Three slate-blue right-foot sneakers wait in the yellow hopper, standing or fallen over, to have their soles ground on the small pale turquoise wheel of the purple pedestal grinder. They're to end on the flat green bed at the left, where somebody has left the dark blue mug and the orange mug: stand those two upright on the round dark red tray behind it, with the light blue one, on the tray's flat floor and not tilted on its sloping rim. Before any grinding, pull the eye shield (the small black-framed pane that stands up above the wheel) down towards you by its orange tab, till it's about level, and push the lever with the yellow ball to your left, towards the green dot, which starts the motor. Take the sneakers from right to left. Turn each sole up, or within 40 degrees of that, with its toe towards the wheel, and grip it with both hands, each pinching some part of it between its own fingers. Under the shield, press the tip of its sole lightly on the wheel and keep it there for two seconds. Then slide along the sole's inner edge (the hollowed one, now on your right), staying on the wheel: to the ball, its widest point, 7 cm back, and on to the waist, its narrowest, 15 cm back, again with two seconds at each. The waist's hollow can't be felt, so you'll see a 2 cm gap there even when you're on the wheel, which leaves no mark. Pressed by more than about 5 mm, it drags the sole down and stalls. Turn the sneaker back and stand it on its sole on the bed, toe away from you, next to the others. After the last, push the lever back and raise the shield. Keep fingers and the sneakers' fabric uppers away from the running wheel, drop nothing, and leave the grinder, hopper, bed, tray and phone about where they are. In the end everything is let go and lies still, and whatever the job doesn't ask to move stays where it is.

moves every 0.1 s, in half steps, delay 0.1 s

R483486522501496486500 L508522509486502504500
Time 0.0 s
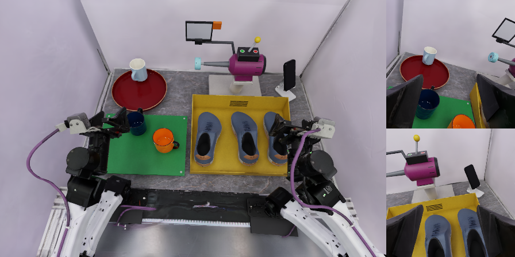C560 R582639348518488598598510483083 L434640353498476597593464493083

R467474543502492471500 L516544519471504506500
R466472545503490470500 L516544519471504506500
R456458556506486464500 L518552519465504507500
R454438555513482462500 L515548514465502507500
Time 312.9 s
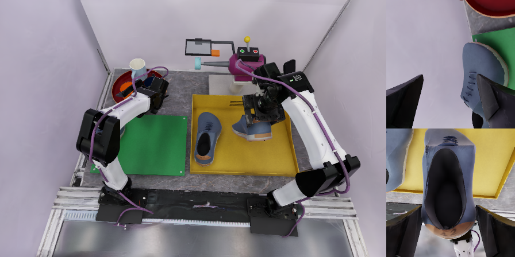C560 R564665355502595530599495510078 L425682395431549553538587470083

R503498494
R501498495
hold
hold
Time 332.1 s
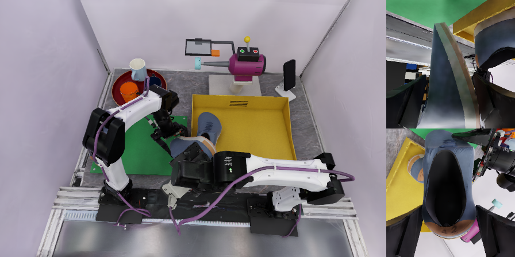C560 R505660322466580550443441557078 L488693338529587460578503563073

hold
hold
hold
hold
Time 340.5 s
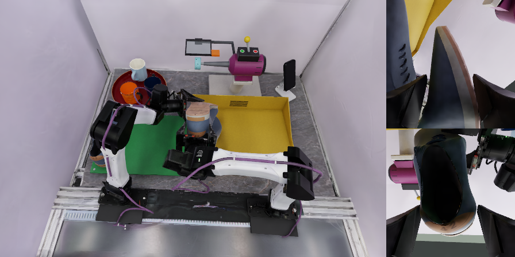C560 R506663355506542590400498508084 L513687387595521525506414551071

R511494456495498475500
R508486439497498479500
R505480430499500482500 L492498510
R509480429501502486500 L487502522501492502490
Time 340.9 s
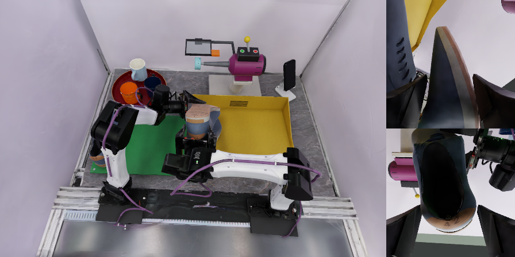C560 R505660350506544590400502506084 L515687384596520519508414550070

R520486435501504486500 L489502521496490500490
R530498449500508493500 L488492523499490498490
R535502461502510503500 L489484525502488496490
R535504472501512518500 L493476523508490493490
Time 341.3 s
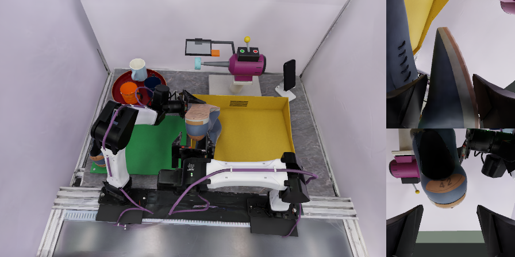C560 R503656340503545589400496505083 L514687385595520522508413548070

R533506478501512530500 L497468518511490491490
R534504480499510538500 L496466516514492492490
R537506480499510542500 L496464516514490492490
R537510480496510544500 L495464515514490492490
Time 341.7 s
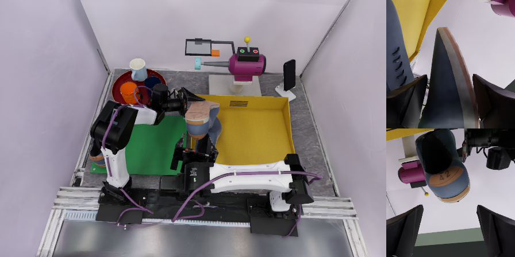C560 R505654337498545589403478509083 L514685388595517526504410543070

R535518481496510544500 L494460513514490492490
R536526483493510544500 L494460510515490494490
R536530483492510545500 L493462509513490495490
R537530485490510546500 L492466507512488497490
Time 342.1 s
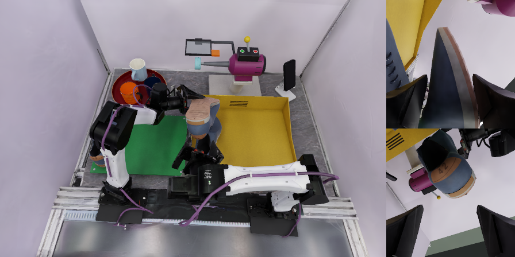C560 R509653335490544589412454512083 L514682390594513530501407537070

R537534485489510548500 L492470507511488498490
R538538487488510547500 L491474505512488500490
R537542488486510548500 L493480504510488501490
R536544490486510548500 L494486501509486504490
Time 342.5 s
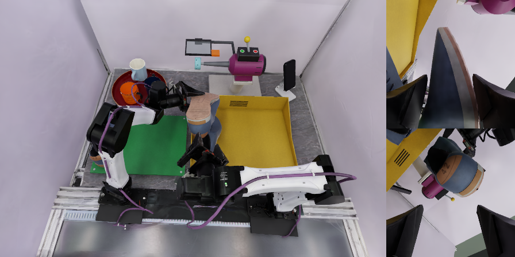C560 R514653334482542589429432517083 L513677391593511535499405531070

R533548490485508546500 L496490500508486505490
R524544490487506533500 L496496498502490503490
R521544492487506529500 L496500498500492504490
R517544493488506526500 L498504497499492505490
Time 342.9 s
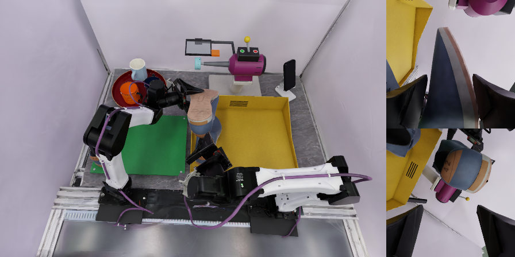C560 R519654333475540588448418523083 L512674393591509541499403525070

R519550493488506523500 L498506497499492505490
R518546494490504515500 L499504494498492504490
R518544494490504518500 L499502494498492504490
R518546494487504522500 L499504491499492505490
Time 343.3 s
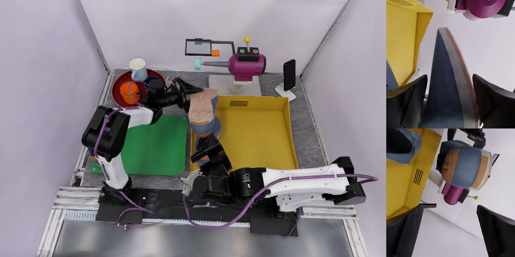C560 R521656333471538588461412526083 L511674393589511544500403523070

R520548495486506524500 L500502493499492505490
R516544495489504516500 L499504491498494504490
R509542495491502508500 L500506493
R506542494493500500500 L500508493
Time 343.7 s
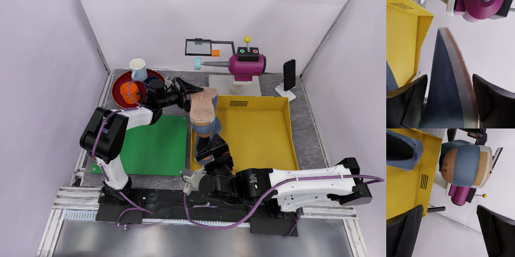C560 R523657333468536587474408529083 L511673394588511546501402521070

R506544494494500494500 L500510493
R507542496493500492500 L499508491
R509540495495500491500 L500506493
R507536496495500491500 L501502495
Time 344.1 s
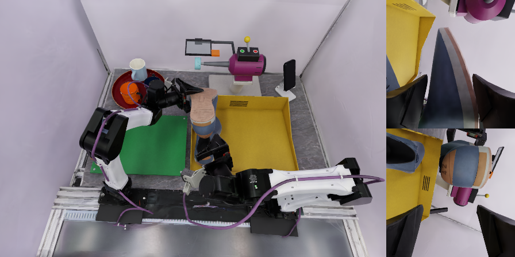C560 R523658333467537587476408530083 L511674393587513547502403523069

R505524497496500493500 L501496497
R504514500499500494500
R503508501
R502506499
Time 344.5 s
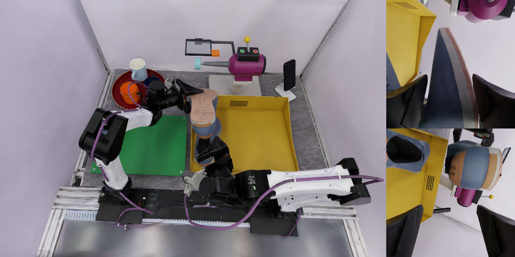C560 R524661332468539586475409532083 L511674392587513547502403523069

hold
hold
hold
hold
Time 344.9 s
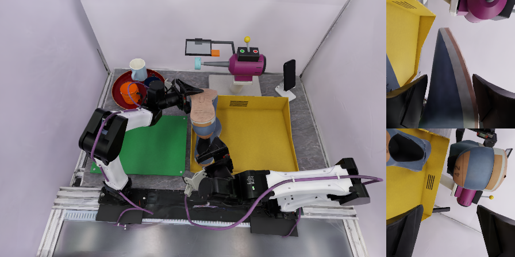C560 R524662332469540586473409532083 L511674392587513547502403524069

hold
hold
hold
hold
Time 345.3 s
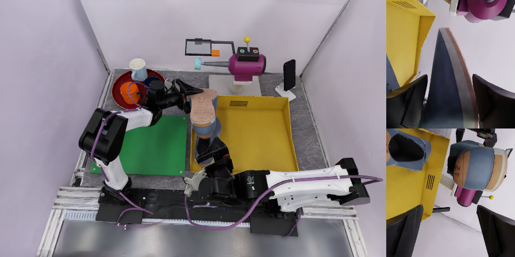C560 R524662332469540586473409532083 L511674392587513547502403524069

hold
hold
hold
R505502501498504515500 L500498500504498502490
